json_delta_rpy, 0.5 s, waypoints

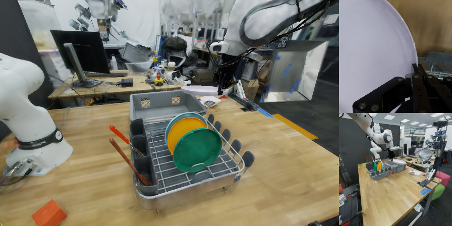R 668 191 239, 9 1 -100, -99 -12 -9, 3. Camera 180 578 496, 80 -24 -54, -28 -96 2

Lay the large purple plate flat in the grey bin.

{"arm": {"position": {"x": 81.2, "y": 81.6, "z": -13.1}, "rotation": {"roll": -0.3, "pitch": -9.6, "yaw": 37.9}, "grip": 0.00}}
